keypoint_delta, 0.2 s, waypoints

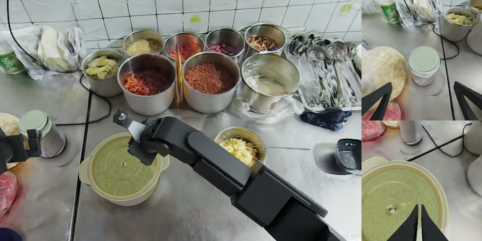R -126 638 347, -59 77 26, 40 0 92, 5. L -417 608 360, -9 61 78, 99 0 11, 99. Camera 790, 0 83 56, 100 0 0

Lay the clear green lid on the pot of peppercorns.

R500486500501500506498500498 L500500500505500501496500500
